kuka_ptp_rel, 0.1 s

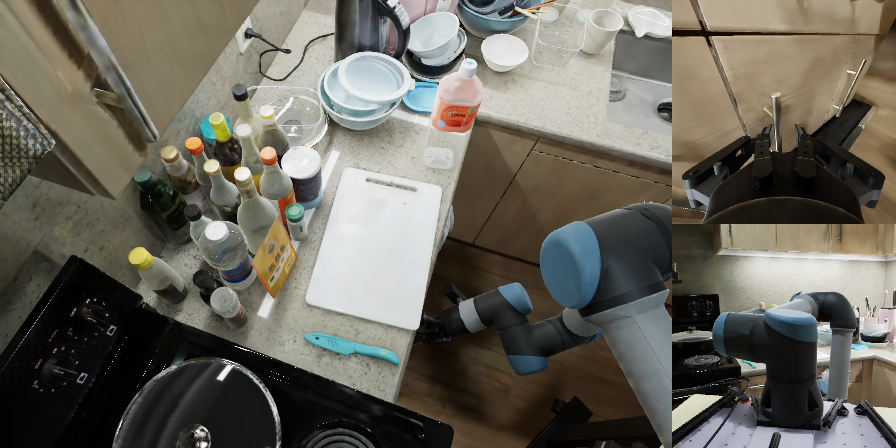R joints -202 -6 104 -197 -36 31, 577 125 -213, 39 72 -58, -56 -32 -76, 35. Camera 495 427 901, 36 -29 -88, -64 -76 -1

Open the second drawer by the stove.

PTP_REL {A1 -0.19, A2 -0.07, A3 0.32, A4 -0.01, A5 0.03, A6 -0.32}
GRIP(35.0)
